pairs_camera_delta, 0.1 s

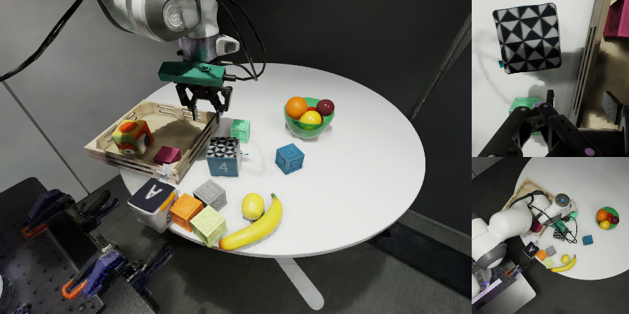R -79 -105 639, 0 73 68, -97 -15 16, 62. Camera 478, -3 -73 -69

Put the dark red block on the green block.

position x=-37 y=+15 z=-17 rotation rx=+1.1 ry=+2.6 rz=+0.0 grip=+1
